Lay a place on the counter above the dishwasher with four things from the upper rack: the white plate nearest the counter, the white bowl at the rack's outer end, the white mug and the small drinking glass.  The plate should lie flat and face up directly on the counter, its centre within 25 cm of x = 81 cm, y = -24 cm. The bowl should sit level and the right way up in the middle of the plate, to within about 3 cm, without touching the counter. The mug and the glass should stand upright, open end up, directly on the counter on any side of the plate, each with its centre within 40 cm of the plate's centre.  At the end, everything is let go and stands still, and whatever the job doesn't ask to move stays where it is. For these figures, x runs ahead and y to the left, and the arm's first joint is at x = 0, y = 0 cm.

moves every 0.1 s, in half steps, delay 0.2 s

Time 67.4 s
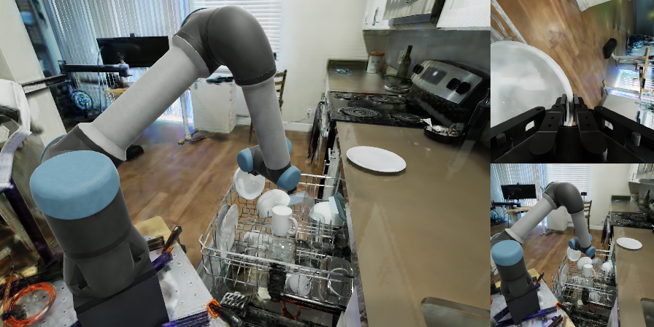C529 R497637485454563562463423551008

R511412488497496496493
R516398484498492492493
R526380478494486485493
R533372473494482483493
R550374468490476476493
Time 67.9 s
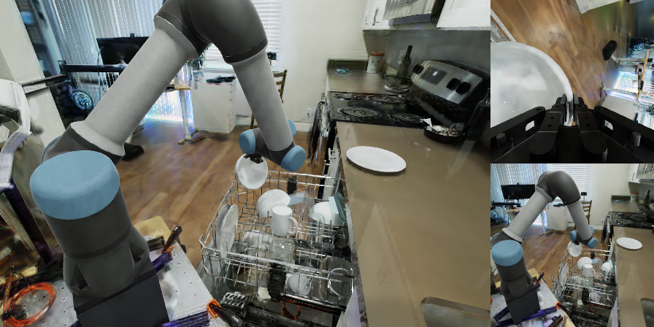C529 R500620483454565560458424551008

R560384465490472472493
R583402461489466466493
R594414458488464464493
R614432455486458458493
R624444454486456456493
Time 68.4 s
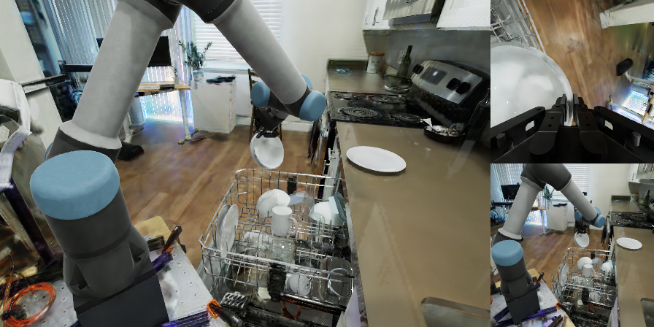C529 R515592475459580544431442543008

R634454451485452453493
R637460450484452455493
R638472448484454455493
R638482448485456457493
R637496445487460461493
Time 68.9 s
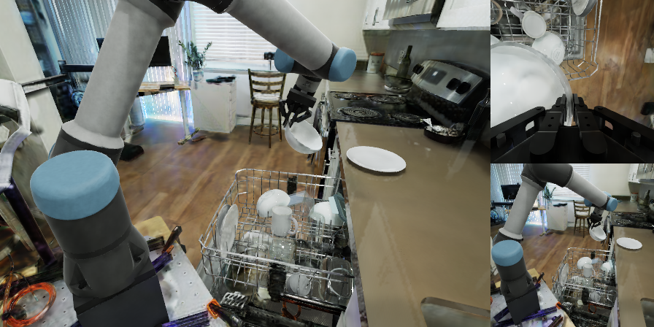C529 R545580464480595522404476517008

R637504445487462465493
R638518444488466468493
R638526444488468468493
R639536442489470471493
R639538442489472471493
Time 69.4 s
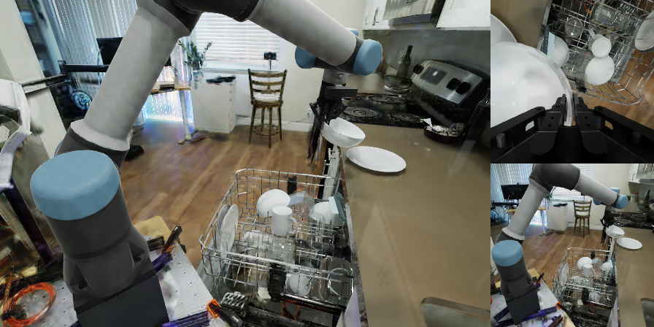C529 R576579452503599511401504489008

R624548449490476476493
R606554456493480480493
R565564474495488488493
R534568484497494494493
R506556497
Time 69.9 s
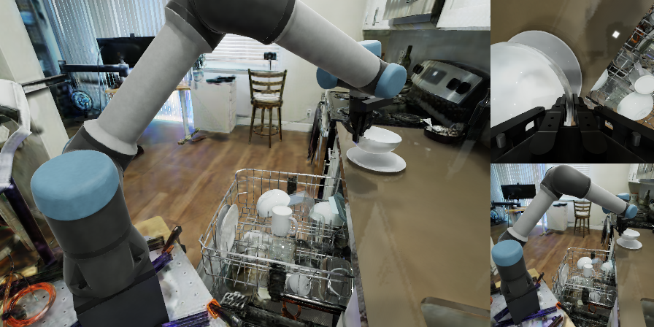C529 R602588442520598507407521470008

R501544498
R498528499
R499524497
R498518499
R498516499
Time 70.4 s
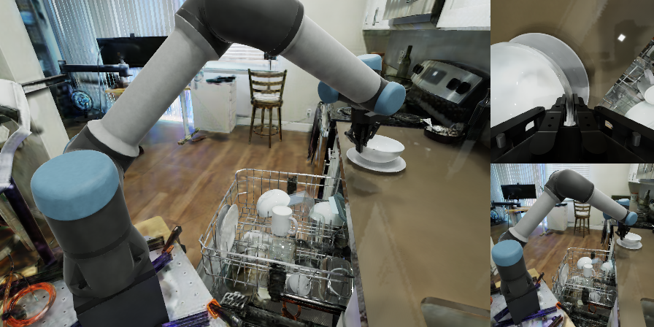C529 R603594441521597507407522470008

R498514499
R498514499
R498514499
R498510499
R498506499
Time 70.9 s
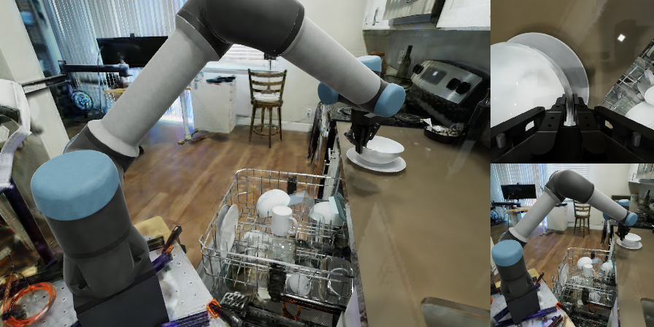C529 R603596441521598506407522470008

R498504499
R498504499
R498504499
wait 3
R498502499500500500540
R498500499500500500540
R498490499500500500540
R498478499500500500540
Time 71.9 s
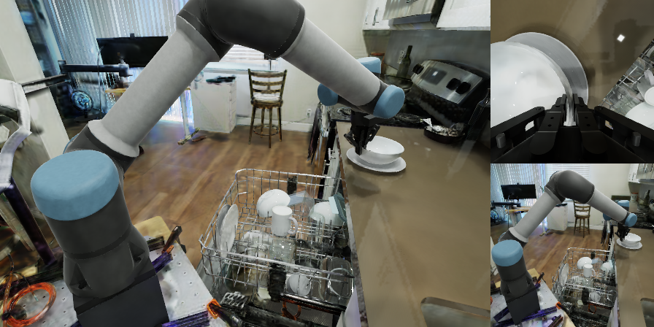C529 R602597441521598506407522470020

R492452498500500500540
R486428497500500500540
R461422497496496500528
R438432496490492501516
R400460495480486503500
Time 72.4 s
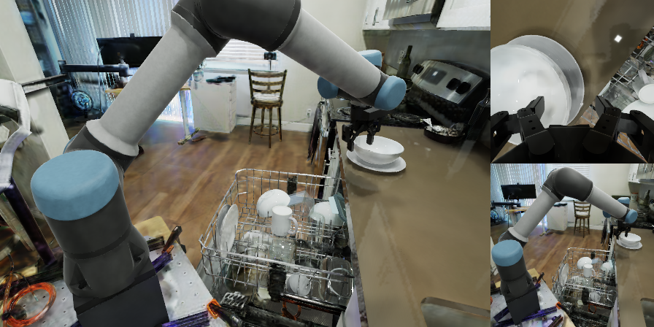C529 R599589440519598505407520469081

R378480494472482505500
R369510494470480504500
R379526492472480505500
R395554492475482504500
R406570492477484504500
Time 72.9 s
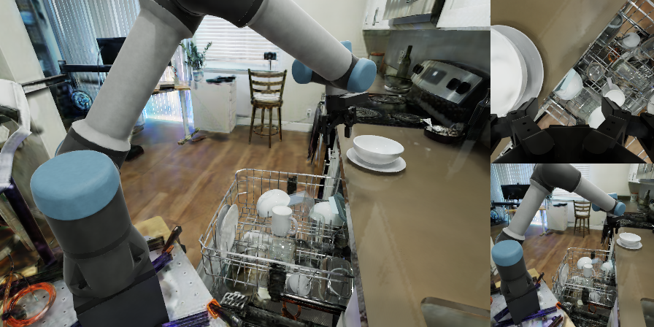C529 R576587439516598490411510456084

R421596491480486503500
R430614491482488504500
R436628492482488504500
R437630490485488503500
R440630490485488503500
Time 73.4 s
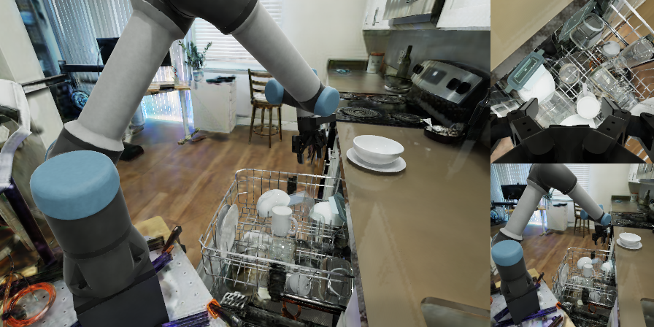C529 R555611436514595473416497445084

R441632491485488503500
R451628494486490504500
R459624496489492503500
R479608497495496502500
R488596500
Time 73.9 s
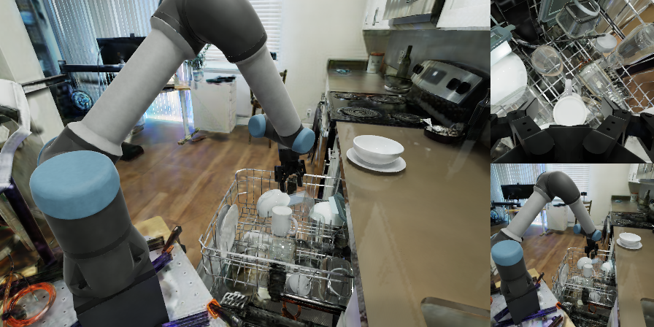C529 R543641434514592464421488440084

R499564502
R501544503
R503516504
R503506504
R503496504
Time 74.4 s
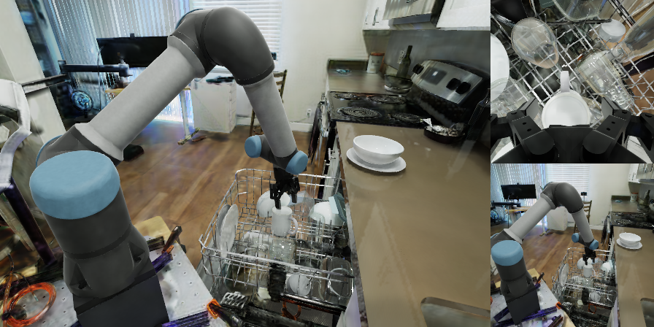C529 R541656433514592463422487439084

R504496505
R504496505
R503496504
hold
hold
R502496501
